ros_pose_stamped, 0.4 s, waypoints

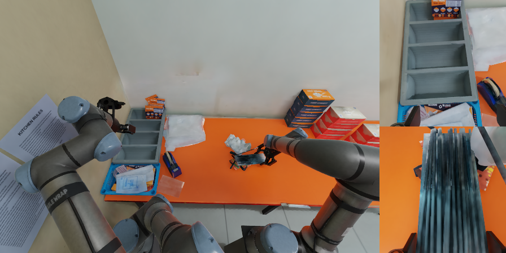R 471 -409 17, -11 58 -80, 98 18 -1, 83. L 374 361 409, 46 -3 -89, -2 -100 2, 88. Camera -80 46 975, 66 1 -75, 2 -100 0
right_pose: {position: {x: 0.4710, y: -0.4086, z: 0.0170}, orientation: {x: -0.611, y: -0.727, z: -0.198, w: 0.243}}
right_gripper: {position: 0.0828}
left_pose: {position: {x: 0.3739, y: 0.3613, z: 0.4086}, orientation: {x: 0.972, y: -0.009, z: 0.235, w: 0.013}}
left_gripper: {position: 0.0876}

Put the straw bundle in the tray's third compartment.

right_pose: {position: {x: 0.4708, y: -0.4078, z: 0.0184}, orientation: {x: -0.611, y: -0.727, z: -0.197, w: 0.243}}
right_gripper: {position: 0.0426}
